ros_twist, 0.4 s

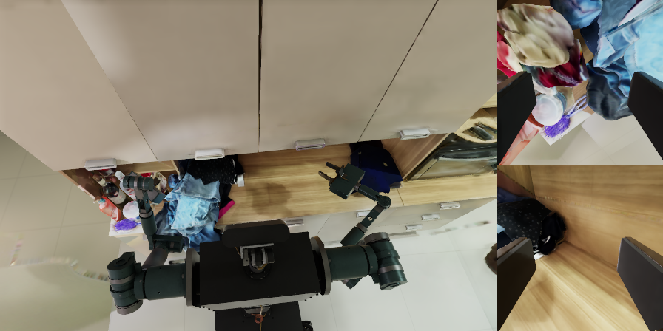R 454 -372 278, 71 68 -16, 69 -72 1, 56. L 427 412 279, 32 -1 -95, -66 -72 -21, 62. Camera -135 19 1393, 50 -3 -86, -10 -99 -2

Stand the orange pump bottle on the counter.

right_twist: {linear: {x: -0.035, y: 0.026, z: 0.056}, angular: {x: 0.22, y: -0.24, z: 0.05}}
right_gripper: {position: 0.056}
left_twist: {linear: {x: 0.000, y: 0.000, z: 0.000}, angular: {x: 0.00, y: 0.00, z: 0.00}}
left_gripper: {position: 0.063}
